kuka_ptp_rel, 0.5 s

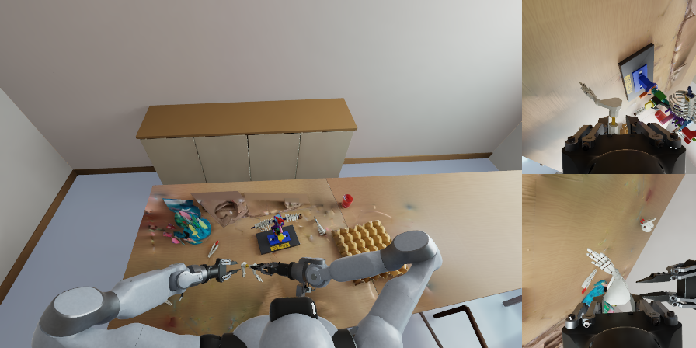R joints 40 48 -108 126 -46 -18 0, 364 87 189, 30 85 -42, -43 52 74, 38. L joints -98 -32 167 -127 143 20 -5, 362 159 202, 37 -68 -63, 87 1 50, 25. Camera -54 53 1290, 66 -1 -75, -4 -100 -2

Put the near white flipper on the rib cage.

R: GRIP(0.0)
L: PTP_REL {A1 -3.20, A2 -3.65, A3 -1.94, A4 -5.19, A5 -24.55, A6 -11.46, A7 -2.28}
L: GRIP(21.4)
